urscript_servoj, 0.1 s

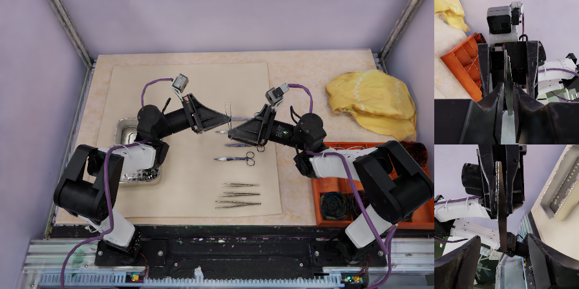R joints 30 93 35 67 -44 74, 270 10 231, 27 95 12, 38 1 -92, 57. L joints -20 93 38 68 51 -77, 307 36 248, 31 -94 14, -42 0 91, 9. Camera -162 27 960, 48 3 -88, 1 -100 -3
servoj([0.5218, 1.6283, 0.6192, 1.1743, -0.7684, 1.2854]) # right
rq_move(91) # right
servoj([-0.3506, 1.6151, 0.6700, 1.1942, 0.8953, -1.3431]) # left
rq_move(230) # left

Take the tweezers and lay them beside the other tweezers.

servoj([0.5276, 1.6462, 0.6228, 1.2077, -0.7316, 1.2719]) # right
rq_move(88) # right
rq_move(255) # left
